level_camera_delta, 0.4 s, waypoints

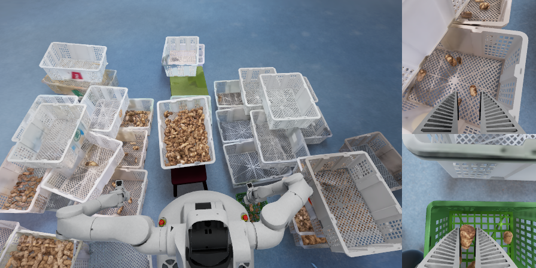R 330 1574 430, -3 99 15, 98 0 21, 28. L -532 1423 434, -24 91 34, 96 17 21, 41. Camera 1659, 0 84 54, 100 0 0

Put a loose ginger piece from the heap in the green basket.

R499529499500501500472 L500500500501500500502
